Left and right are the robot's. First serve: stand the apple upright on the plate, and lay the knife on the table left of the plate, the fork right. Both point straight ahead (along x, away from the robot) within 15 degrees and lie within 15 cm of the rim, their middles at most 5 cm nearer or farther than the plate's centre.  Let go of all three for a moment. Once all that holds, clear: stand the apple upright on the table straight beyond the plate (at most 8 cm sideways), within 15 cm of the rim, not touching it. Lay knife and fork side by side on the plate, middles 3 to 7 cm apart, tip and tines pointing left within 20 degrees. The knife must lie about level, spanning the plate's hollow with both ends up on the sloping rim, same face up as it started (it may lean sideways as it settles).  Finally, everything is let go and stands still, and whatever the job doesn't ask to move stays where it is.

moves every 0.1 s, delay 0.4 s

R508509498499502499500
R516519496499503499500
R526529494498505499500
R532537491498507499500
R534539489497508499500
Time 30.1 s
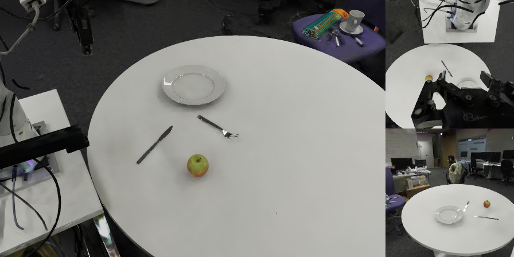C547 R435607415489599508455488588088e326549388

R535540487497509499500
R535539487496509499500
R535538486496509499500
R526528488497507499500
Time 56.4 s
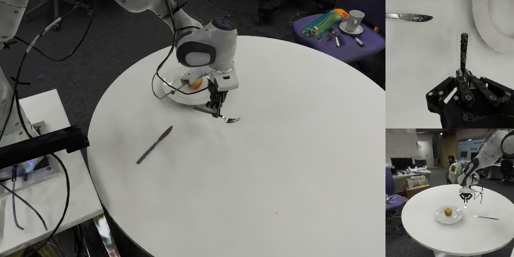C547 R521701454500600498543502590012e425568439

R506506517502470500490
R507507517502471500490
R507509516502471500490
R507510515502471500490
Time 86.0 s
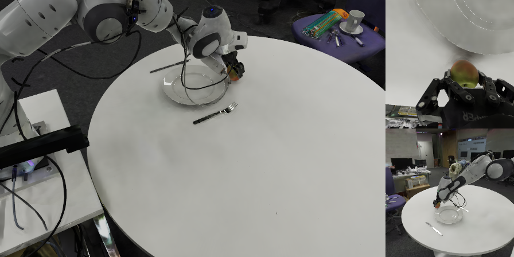C547 R545707524534591524441500581066e436601449

R499502503500499501522
R499501502500500501516
R499501501500501500506
hold
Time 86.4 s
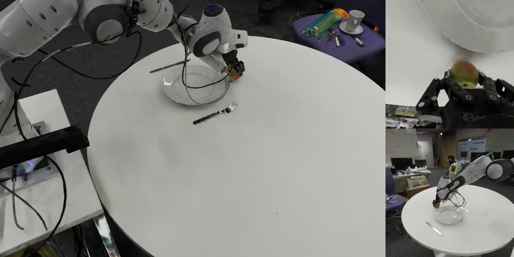C547 R545707525532591525438501579072e436602449

hold
hold
R501500497
R501500497
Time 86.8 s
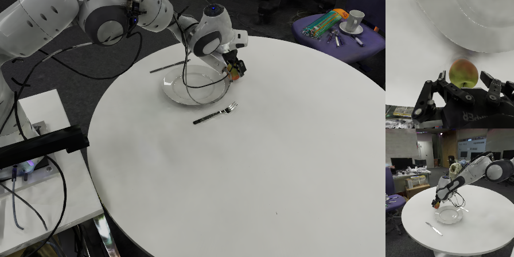C547 R545708526532592525438500579088e436603450

R501499498
hold
R500490500
R500480500
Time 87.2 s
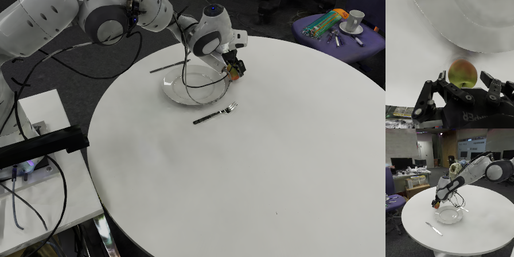C547 R545708526532592524438500579088e436603450

R500470500
R499462499
R492461499500501502500
R484464498498502504500
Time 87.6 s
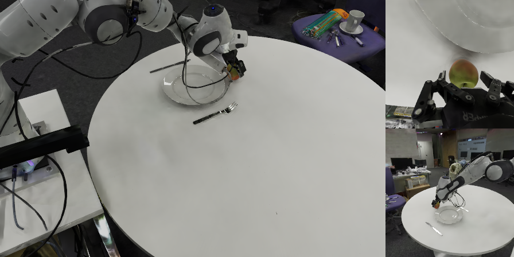C547 R545707526532591524438501579088e436602450

R472472499497502506500
R464479501496503507500
R458487502495504507500
R455493501495504507500
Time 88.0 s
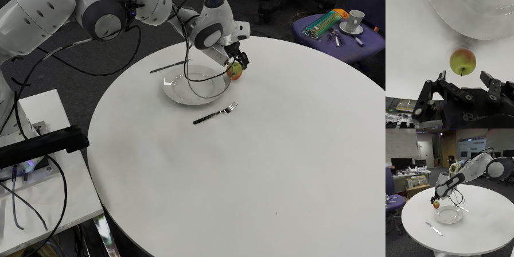C547 R547697528534590526438501579088e435597450

R454496501494504508500
R453497500494504508500
R451496500494505508490
R449496501494505508490
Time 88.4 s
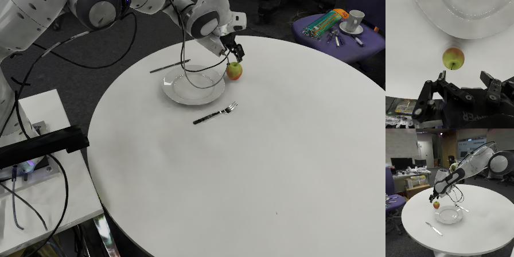C547 R539692531531592523440500580088e431591451

R446495502493505509485
R444495502493505509494
R457495498494504507494
R456495498494504507492
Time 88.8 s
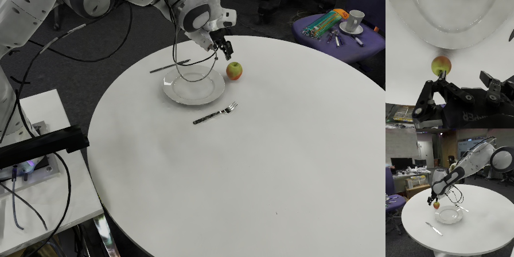C547 R528693535525595519442499581077e427586454

R455496498494505507492
R458496497494505507494
R454495500494505507492
R451495501494505507492
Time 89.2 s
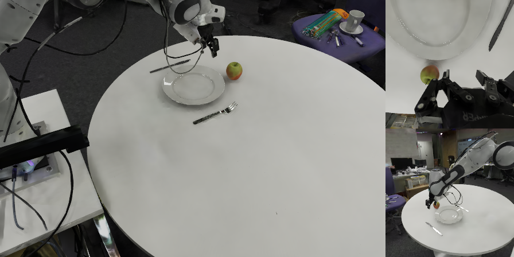C547 R516693539519597514444499583069e423582457

R451495501494505507494
R449495502494505508500
R450494502494504508500
R454494501495504507500
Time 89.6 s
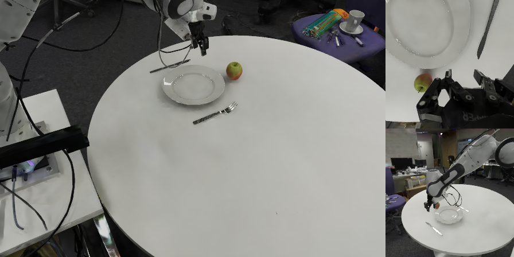C547 R505693542514599510447499585054e419579459

R459494499495504507500
R471495495496504505500
R475497494497503504500
R478499494497503504500
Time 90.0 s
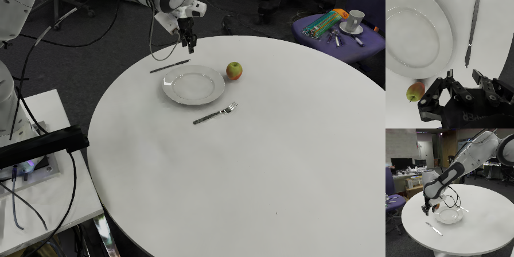C547 R492693546508600505449499586055e415577461

R477500494497503504500
R478500496497503504500
R479499496498503504500
R480499497498503504500
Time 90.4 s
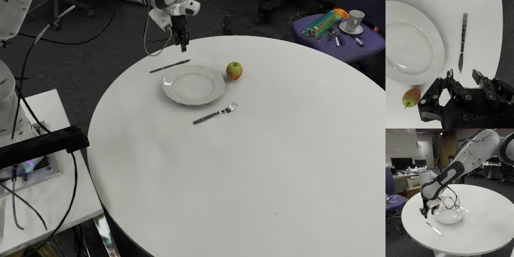C547 R487693547505600503451500587055e414576462

R481499496498502503500
R481500496498502503500
R482499496498502503500
R485498495498502503500
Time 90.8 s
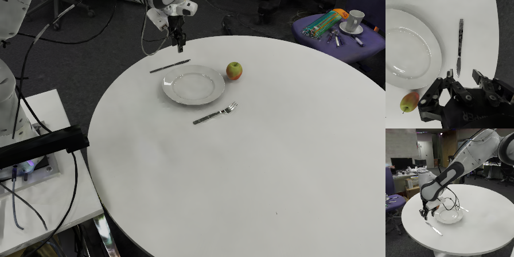C547 R483694548503600502452500588055e413576463

R487497495498502503500
R489497494498502502500
R490497495499502502500
R490497495
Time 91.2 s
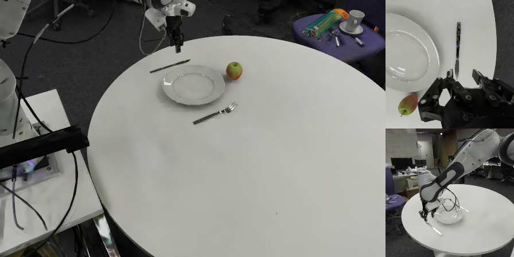C547 R480695548502600501452500588055e412576464

R491496495
R494496495
R497496495
R500498496
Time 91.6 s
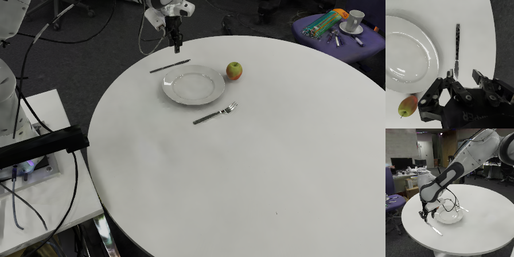C547 R479695548501600501453500588055e412576464

R502500497
R502501499
R502501500
R502501501
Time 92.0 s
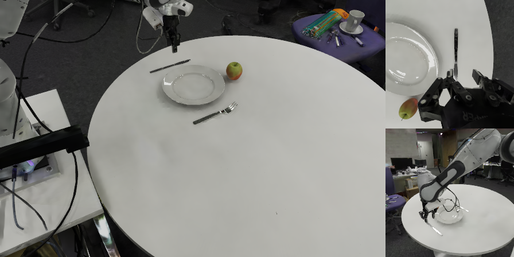C547 R477694547500600500454500589055e412575463

R502501501
R502501501
R502501501
R502501501
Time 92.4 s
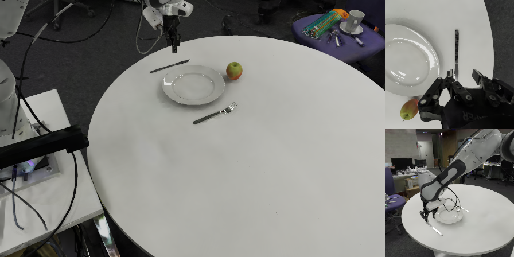C547 R477694547499600500454499589055e412574462

R501501502
R501501502
R497512497500499500507
R494524493500499500507
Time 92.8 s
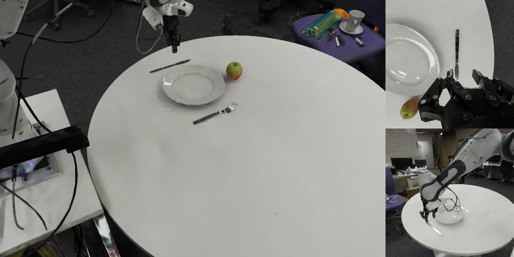C547 R477694547500600500454500589055e412574462

R491538491500499500514
R491547491500499499508
R493542493501499499507
R497536497
R500529500
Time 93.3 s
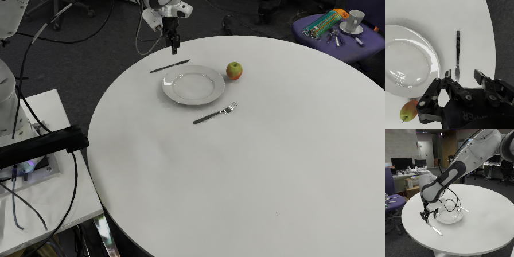C547 R476698545499600499454500589063e412575463

R502519502
R503512503
R503507503
R504505504
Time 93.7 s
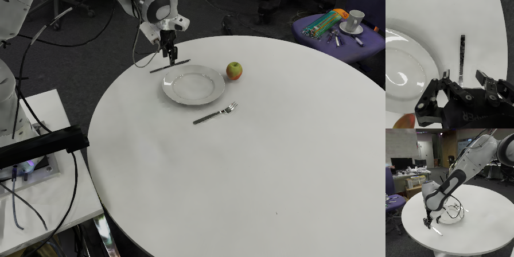C547 R473709542499600499453501588070e413578464

R504504504
R504504503
R504504503501500499460
R504504503501500499460
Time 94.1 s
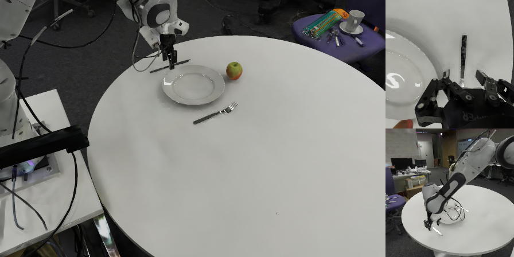C547 R473711542499600499453500588070e414580465

R503504503501500499460
R503504502500500499460
R503502502500500500460
R502501501500500500463
R503499502500500500473
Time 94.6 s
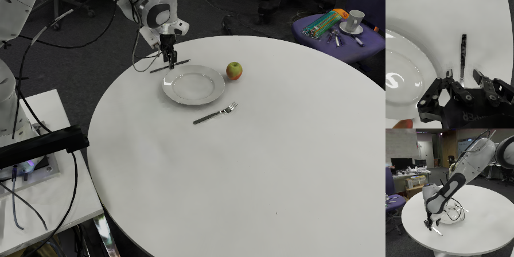C547 R473712543499600500453500588047e414580465

R502499501500500500483
R501499500500499500490
R501500499500499500490
R500500499499499500490
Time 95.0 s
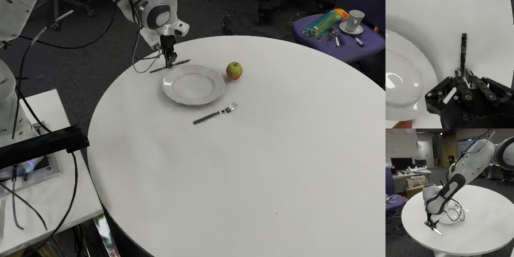C547 R474713543500600500453500588010e414581465

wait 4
R499491499
R499483499
R499467499
R498454498
R497459496
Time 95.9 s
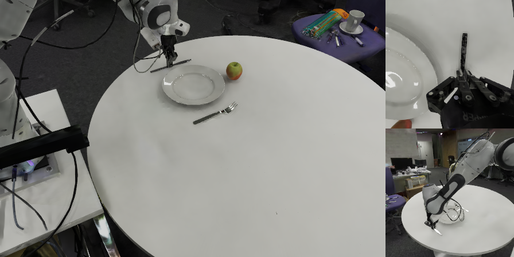C547 R474713543500600500453500588010e414581465

R495469495
R493483494
R492494493
R492498492
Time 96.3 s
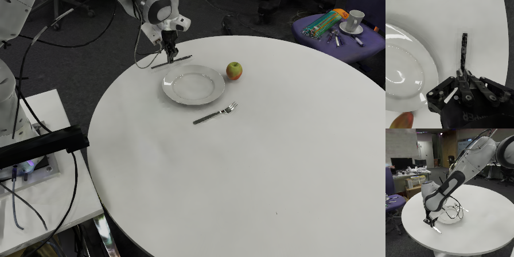C547 R476705545500600500453500588010e413578464

R493497493
R496495495
R498494497
R499495498
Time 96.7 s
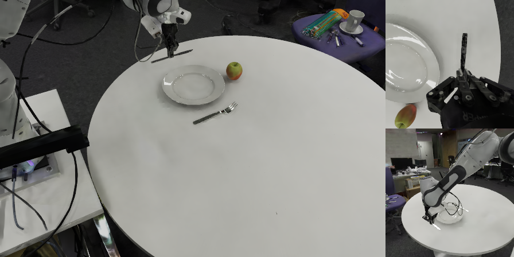C547 R475701545500600500452500588010e412576463

R499498499
hold
R500502501
R501502502
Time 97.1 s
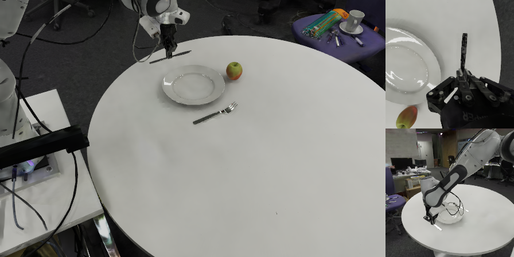C547 R474700543500600499452501588010e411574462

R501502502
R502502502
R502502502
R501502503
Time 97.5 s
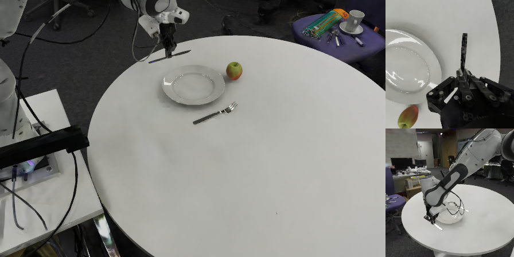C547 R474700542500600499452501588010e411573462

R501502503
R501502503
R506498497501493500491
R511495492501486500491
R516495485501480500491
R520495480501476500491
R521495477501475500491
R519495476501474500491
R517495477502473500491
R515495477502473500491
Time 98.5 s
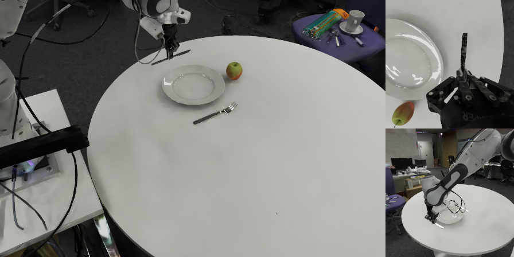C547 R477700539500600499438501579010e413573461

R515494477502473500491
R514494477501473500491
R514494477501473500491
R514494477501473500491
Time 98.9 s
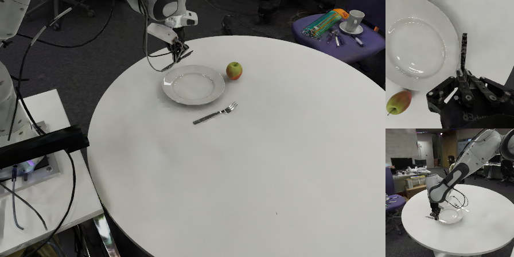C547 R484700533500600499420501560010e416573457

R515494477501473500491
R515494477501473500491
R515494477502473500491
R515494477502473500491
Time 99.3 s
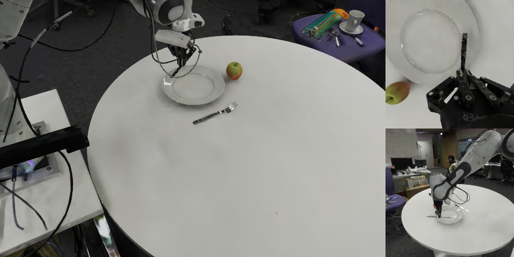C547 R489700526500600499407500536010e420573453

R515494477501473500491
R516493477501473500491
R516493478501473500491
R515494478501473500491
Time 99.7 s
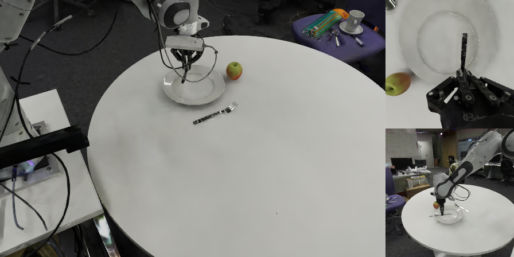C547 R494700519500600499401500514010e422573449

R515496478501473500491
R515498478501473500491
R513505481501475500491
R511512485501477501491
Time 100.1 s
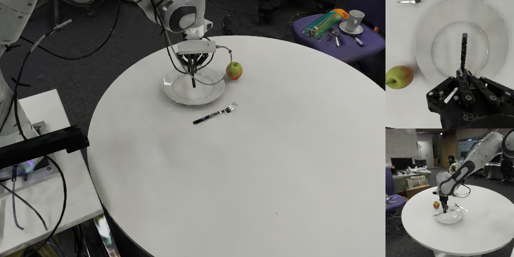C547 R500700511500600499401500483010e426573444

R506517493501484501491
R504520499502491500491
R503515504502496500491
R504509506503498499491
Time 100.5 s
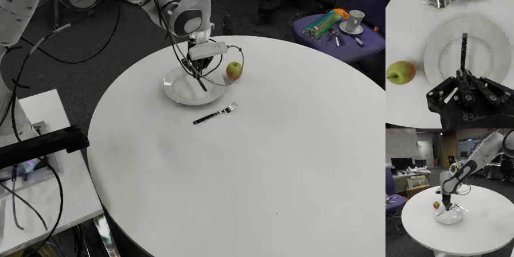C547 R505701504500600498409499459010e428573441

R505503506502498499491
R507499506502499499491
R506499506
R506499505
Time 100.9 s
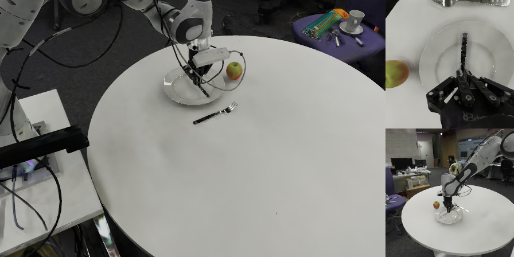C547 R504706503499600498412498453010e430575440

R507499505502499499519
R506500504502500499519
R505501503502500499519
R503502502501500500509
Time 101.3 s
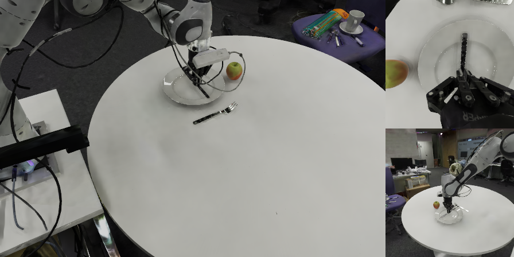C547 R504706503499600498412498452010e430576440

R501502501
hold
hold
hold
